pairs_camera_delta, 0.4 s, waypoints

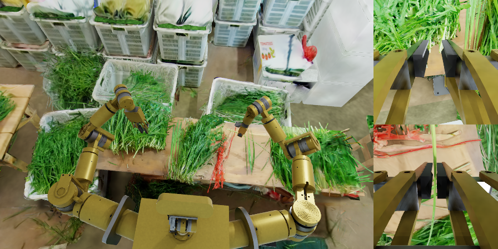R 342 61 1428, 7 34 94, 47 -84 27, 6. L -257 40 1357, 14 53 83, 98 4 -19, 18. Camera 1420, 3 -50 -86

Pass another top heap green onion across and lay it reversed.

R: position x=+111 y=+19 z=+62 rotation rx=-8.6 ry=+14.2 rz=+40.7 grip=-6 | L: position x=-98 y=-29 z=+17 rotation rx=+2.1 ry=-9.0 rz=+2.2 grip=+1
